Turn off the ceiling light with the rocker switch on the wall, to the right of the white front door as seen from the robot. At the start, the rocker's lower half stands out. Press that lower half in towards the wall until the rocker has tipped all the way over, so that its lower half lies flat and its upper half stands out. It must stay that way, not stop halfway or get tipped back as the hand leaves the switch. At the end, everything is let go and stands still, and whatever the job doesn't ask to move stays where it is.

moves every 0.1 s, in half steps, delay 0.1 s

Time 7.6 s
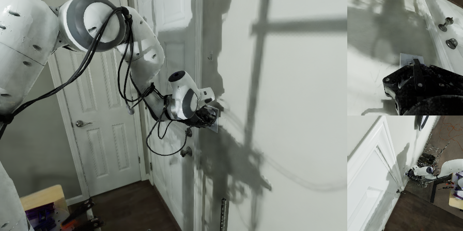C520 R542594465546576546430500571000e451488366

R500500500
hold
hold
R487498494
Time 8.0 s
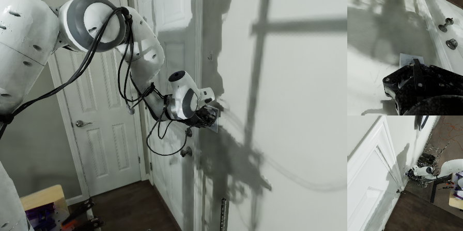C520 R542594465546576545430500571000e451488366

R475496488
R456480477501500502535
R438464467501500502535
R427438455501502502540
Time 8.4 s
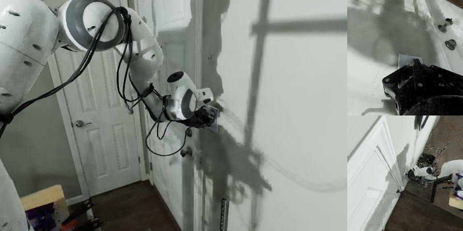C520 R540594465547576546429500571007e449487366

R423416448501502502540
R429418448499502503540
R439428451499502503540
R453456457497502503540
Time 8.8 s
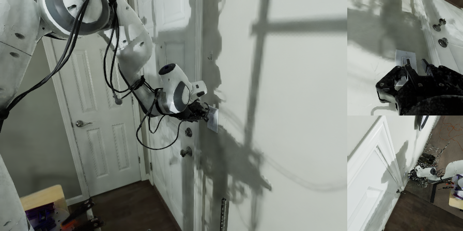C520 R533584463547574547429500571042e443480364

R465480461498502505540
R472496469496502506533
R478502474498502505525
R481500477498502505516
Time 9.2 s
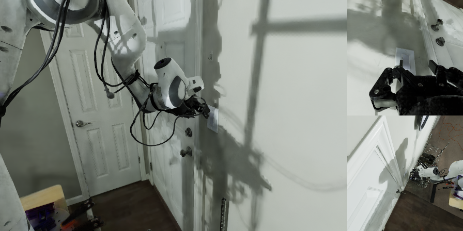C520 R531580460547575547429500571076e440476361

R482498479497502503507
R485494482
R487494488
R494494494
